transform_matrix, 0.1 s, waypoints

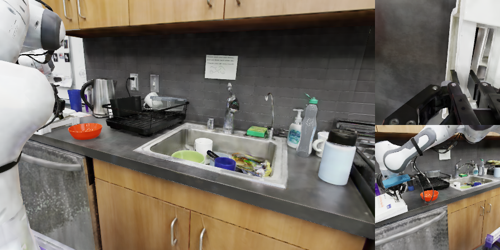R 562 529 60, 20 -10 -98, -5 99 -11, 18. Camera -151 -413 320, 91 32 -27, 34 -94 3
matrix: -0.979 -0.047 0.200 0.562 -0.067 0.993 -0.096 0.529 -0.194 -0.108 -0.975 0.060; gripper: 0.018

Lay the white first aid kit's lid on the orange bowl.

matrix: -0.977 -0.045 0.208 0.560 -0.067 0.993 -0.100 0.536 -0.202 -0.112 -0.973 0.100; gripper: 0.000
